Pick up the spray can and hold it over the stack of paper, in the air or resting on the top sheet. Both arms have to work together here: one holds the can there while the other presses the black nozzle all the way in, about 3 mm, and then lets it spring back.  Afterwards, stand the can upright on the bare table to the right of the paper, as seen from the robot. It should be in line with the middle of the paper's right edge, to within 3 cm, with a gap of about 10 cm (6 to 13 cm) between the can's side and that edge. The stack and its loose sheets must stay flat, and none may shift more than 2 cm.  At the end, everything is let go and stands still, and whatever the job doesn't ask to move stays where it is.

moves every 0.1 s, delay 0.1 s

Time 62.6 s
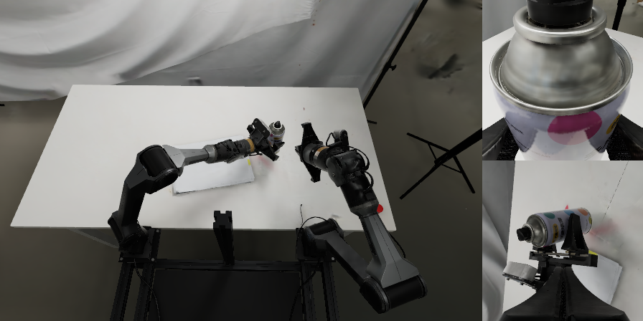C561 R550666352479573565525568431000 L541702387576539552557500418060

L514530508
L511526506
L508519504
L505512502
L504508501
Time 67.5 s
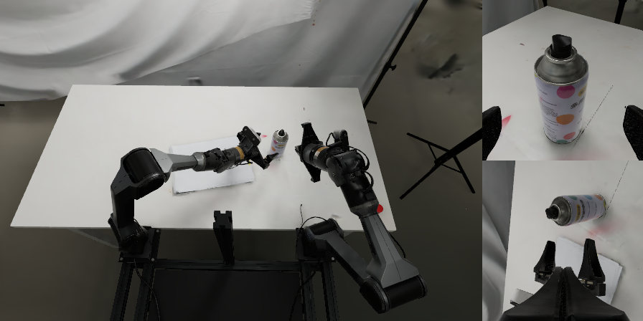C561 R550666352479573565525568431000 L530701379575540553558501418099

hold
hold
hold
hold
hold
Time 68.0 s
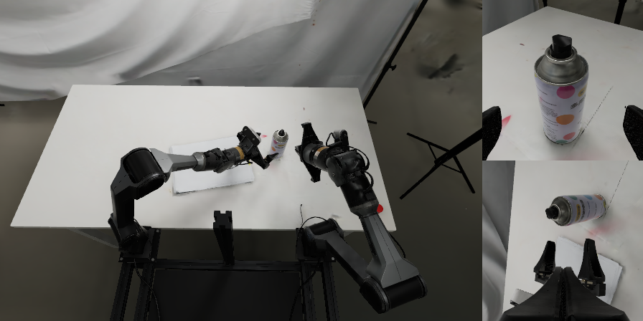C561 R550666352479573565525568431000 L530701379575540553558501418099

hold
hold
hold
hold
hold
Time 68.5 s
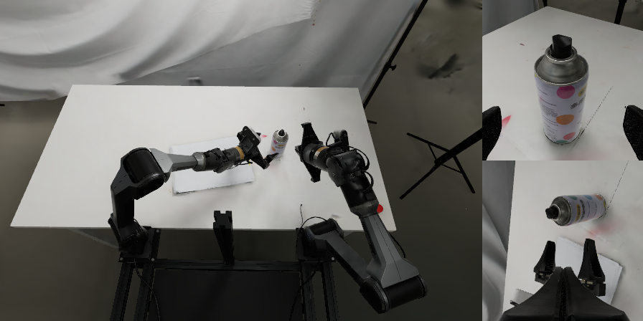C561 R550666352479573565525568431000 L530701379575540553558501418099

hold
hold
hold
hold
hold
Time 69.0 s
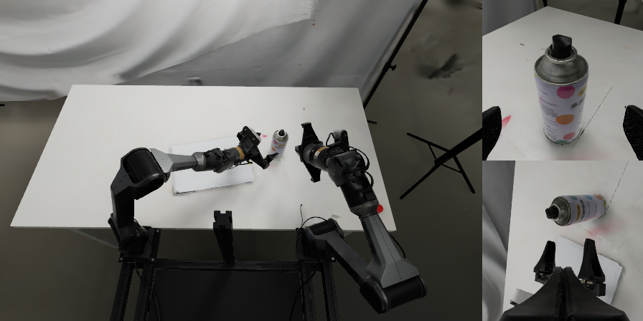C561 R550666352479573565525568431000 L530701379575540553558501418099

done
